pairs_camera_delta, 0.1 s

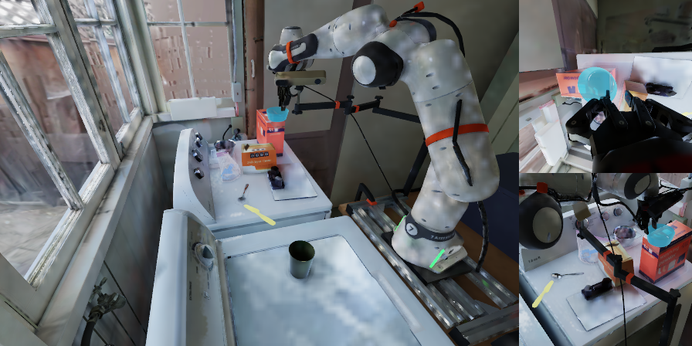R 113 -333 1141, -5 67 74, 21 73 -65, 39. Camera 665, 0 -83 -55

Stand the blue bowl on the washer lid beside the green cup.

position x=-3 y=-1 z=+2 rotation rx=+0.3 ry=+0.1 rz=-0.3
